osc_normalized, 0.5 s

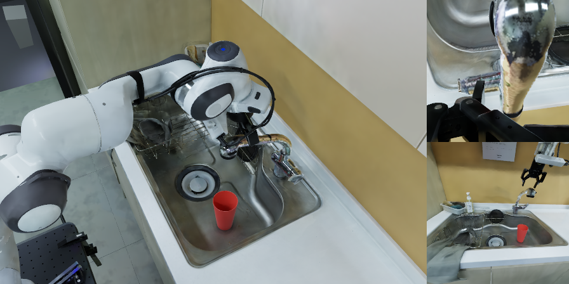R 717 75 281, 29 5 -96, 14 99 9, 84. Camera 273 -499 1059, 33 57 -75, 87 -49 1

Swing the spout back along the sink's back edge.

[0.077, 0.045, -0.229, 0.031, -0.020, -0.059, -0.52]
